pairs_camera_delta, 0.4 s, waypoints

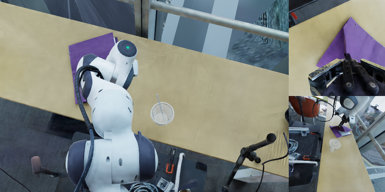R -168 -57 1382, -33 29 90, -69 -73 -2, 2. Camera 1422, 0 -27 -96

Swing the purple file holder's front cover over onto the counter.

position x=-15 y=+26 z=-49 rotation rx=+11.4 ry=+8.0 rz=-7.0 grip=-2
